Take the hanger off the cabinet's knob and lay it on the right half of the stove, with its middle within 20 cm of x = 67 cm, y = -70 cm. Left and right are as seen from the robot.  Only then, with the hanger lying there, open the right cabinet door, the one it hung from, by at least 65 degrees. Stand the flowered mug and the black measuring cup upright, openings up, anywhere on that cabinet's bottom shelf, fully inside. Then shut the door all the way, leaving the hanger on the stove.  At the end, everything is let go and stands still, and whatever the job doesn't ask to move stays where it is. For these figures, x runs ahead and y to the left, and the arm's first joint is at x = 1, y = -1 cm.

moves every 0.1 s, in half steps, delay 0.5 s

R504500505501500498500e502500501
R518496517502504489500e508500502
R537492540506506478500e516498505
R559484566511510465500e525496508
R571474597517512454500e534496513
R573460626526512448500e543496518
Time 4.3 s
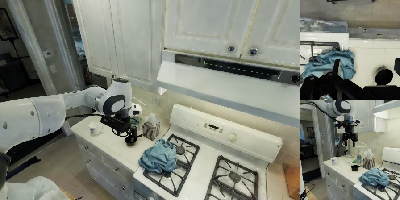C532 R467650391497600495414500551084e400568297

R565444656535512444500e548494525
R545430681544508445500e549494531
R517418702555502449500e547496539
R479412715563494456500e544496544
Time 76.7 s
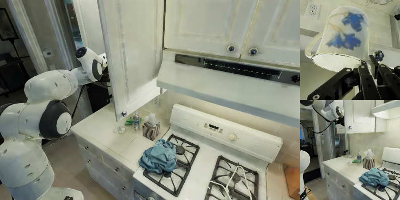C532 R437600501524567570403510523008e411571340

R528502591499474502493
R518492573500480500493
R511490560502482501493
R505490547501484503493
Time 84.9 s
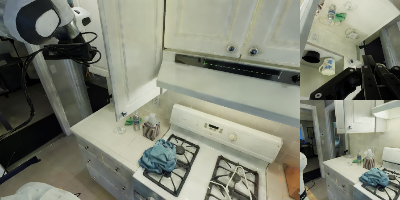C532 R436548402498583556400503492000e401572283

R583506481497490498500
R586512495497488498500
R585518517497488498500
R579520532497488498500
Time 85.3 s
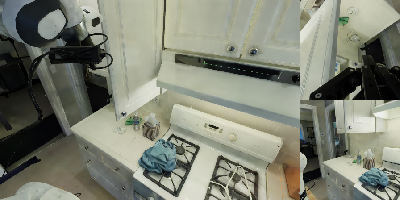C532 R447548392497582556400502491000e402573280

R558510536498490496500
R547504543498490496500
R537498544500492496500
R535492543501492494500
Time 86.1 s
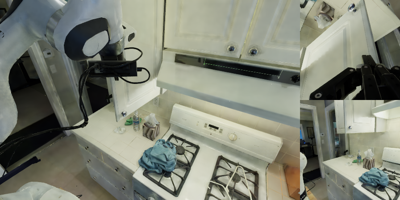C532 R468557389491583554401498486000e407571284

R520482533503494495500
R519482532502494492500
R519482532502494492500
R515480530502494492500
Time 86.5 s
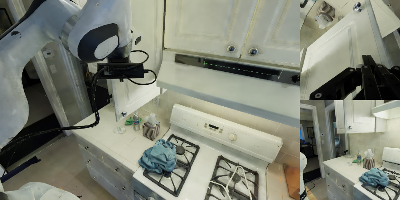C532 R472560392489584554401497485000e409570286

R510478527501494494500
R509476524501494494500
R509474521501494494500
R507474520501494494500
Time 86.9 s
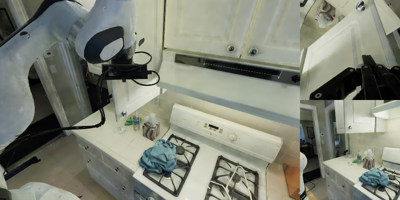C532 R474562394489583554401497484000e410570288

R505474519501494494500
R504476516501496494500
R504480509
R503484502
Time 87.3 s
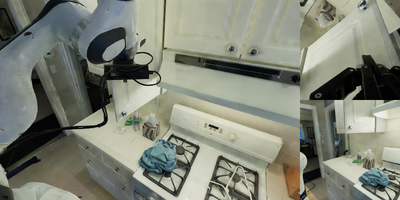C532 R475562395489583554401497484000e410570289

R500490496
R498496492
R498500492
R499502495
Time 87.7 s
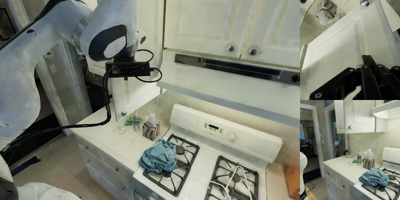C532 R475561397489583554402499482000e411569291

R498504496
R497504498
R497502498
R497502498
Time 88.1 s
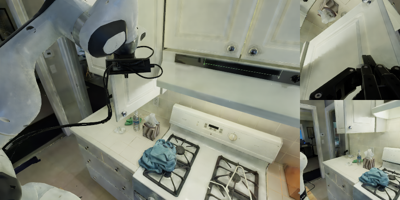C532 R476559398490583555402501481000e412569292

R498502499
R498502499
R498502499
R498504499
R498504499
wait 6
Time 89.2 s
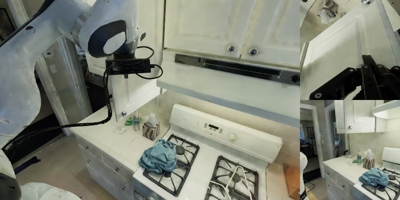C532 R475559397490583554402500481000e412569292

R476498518504504500500
R452498535509506501500
R430498552511508502500
R421500560512512503500
R420502562514512504500
R433504551511512504500
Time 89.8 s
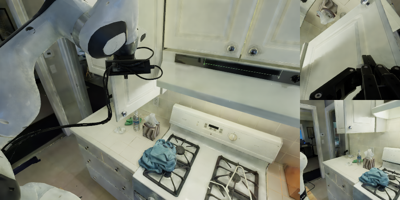C532 R475559397489583554402500481000e411569291

R438504554513510505500
R443502557513512505500
R441500565513512505500
R451500557511512504500
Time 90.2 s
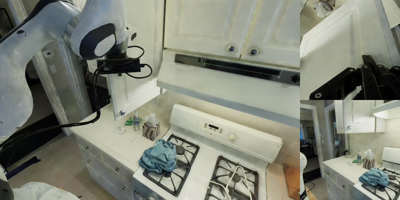C532 R467558404491581558401502483000e408570289

R452500562511512504500
R454500568512512503500
R453498577514512504500
R460498565511510504500
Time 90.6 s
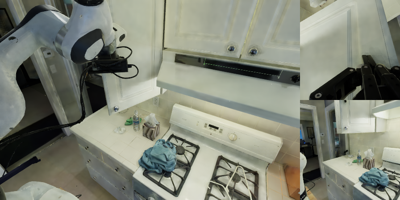C532 R457559413492577563401501486000e405570286

R463498571511510504500
R468496579512512503500
R471496590514512504500
R475496578511510504500
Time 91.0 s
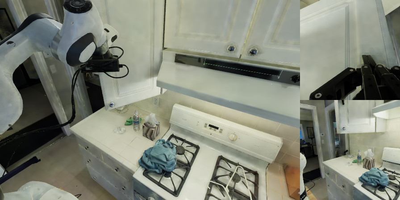C532 R449559423495573568400502490000e402570287

R477496584511510504500
R481494588512510503500
R482492598512512503500
R483492606512512503500
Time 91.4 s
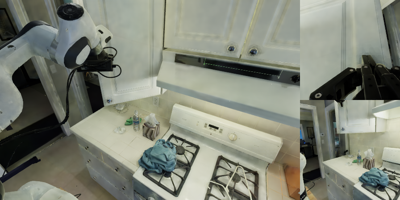C532 R443559433497569572400502494000e401570288

R487492610512512503500
R492488613513512501500
R498486615513512501500
R504484616514512499500
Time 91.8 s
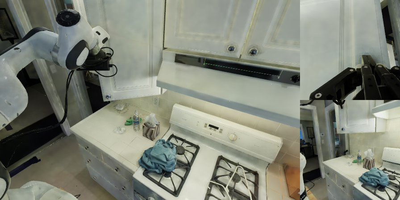C532 R439560444499565576400501498000e401569293

R510482617513512498500
R515482617513512498500
R519480618513512498500
R523480620513512498500
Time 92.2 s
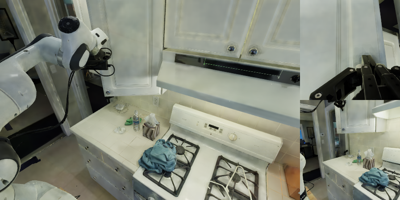C532 R435561458502560580400500502000e401567300

R527480620514512496500
R532480620515512497500
R535480615515510497500
R536480609514510499500
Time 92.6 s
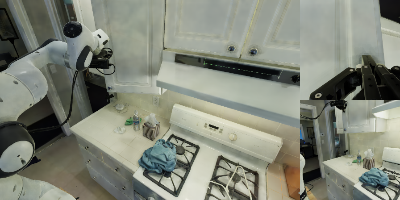C532 R435561472505555584400500506000e403566310

R533478594513508498500
R531478583511508497500
R525478568508506498500
R520478558508506498500
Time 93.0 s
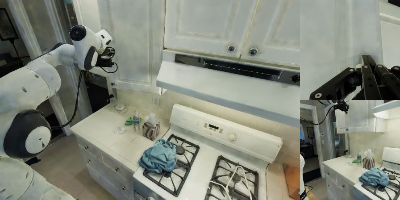C532 R438561486510549586401500511000e407567322

R516480548507504500500
R512480544505504499500
R510482538505504499500
R508484535505504499500
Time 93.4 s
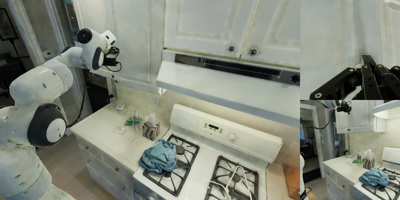C532 R443561497513545588401500515000e411569332

R507486532505504499500
R505486531504504498500
R505486531
R505486531504502498500
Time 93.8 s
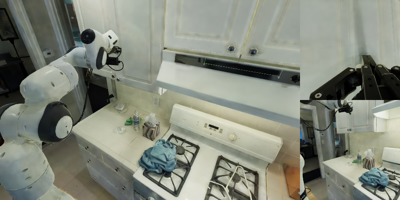C532 R445560502514543589401500516000e413570337

R505488531
R505488531505502499500
R505488531505502499500
R505488531504504498500
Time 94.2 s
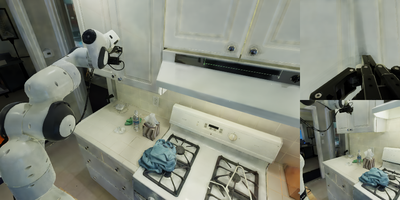C532 R447560505515542589401500517000e414571339

R503488527
R501488522
R485490498
R473490479
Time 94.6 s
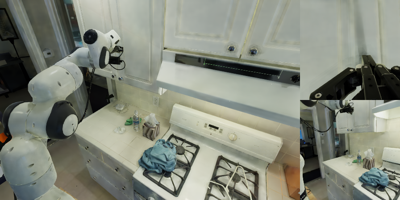C532 R448560507516541590402499517000e415572341

R469490473
R464494458501502498540
R464498454501502498540
R465500452501502498540
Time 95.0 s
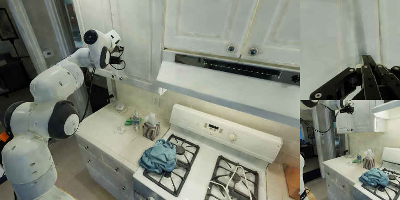C532 R448560507516541590402500518000e415572342

R470504457499502497540
R472504461498502499540
R475504467500502500540
R478502471500502500540
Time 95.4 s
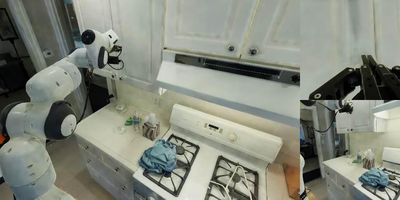C532 R446558505516539590402499518007e414571339

R478502474500502500539
R477502475500502500530
R480500479500502500522
R484498484500502500513
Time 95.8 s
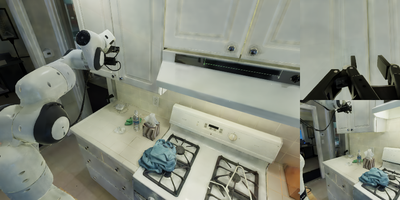C532 R442558500517539590402500518041e412569334

R486498487500502500505
R489498491
R490498494
R490498497
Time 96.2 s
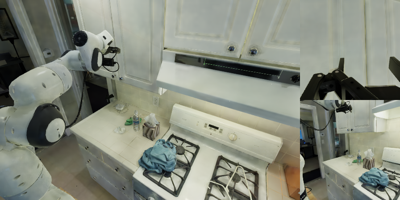C532 R441559497517540590402500518074e410568330

R490498497
R493498496
R495498497
hold
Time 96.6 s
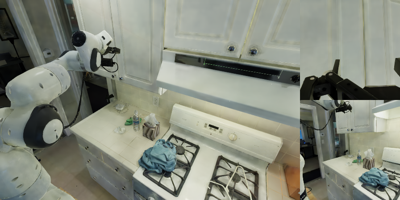C532 R440559496517540590402500518083e410568329

hold
R504500500
R504500500
hold
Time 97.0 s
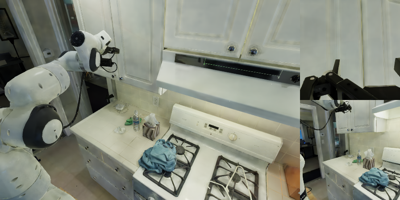C532 R439559496517540590402500519083e409568329

hold
hold
hold
hold
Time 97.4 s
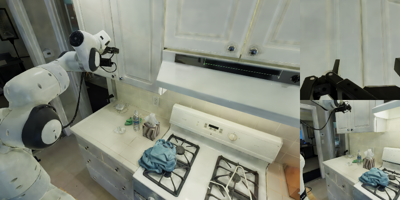C532 R439558495518540590402500519083e409568328

hold
hold
hold
hold
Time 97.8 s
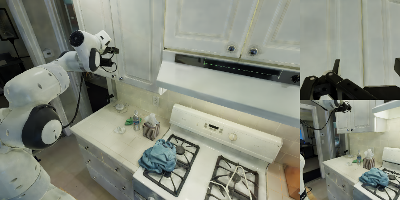C532 R439558495518540590402500519083e409568328

hold
hold
hold
hold
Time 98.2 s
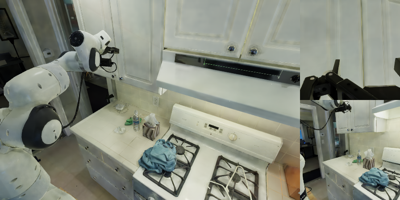C532 R439558495518540590402500519083e409568328

hold
hold
hold
hold
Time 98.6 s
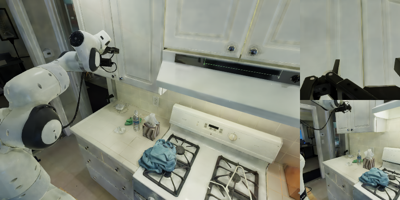C532 R439558495518540590402500519083e409568328

done
